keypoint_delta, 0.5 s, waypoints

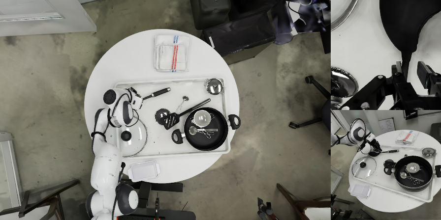R -142 1488 124, 31 95 5, -37 7 93, 28. Camera 1526, 0 100 4, 100 0 0

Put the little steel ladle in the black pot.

R524460493499500508499499498
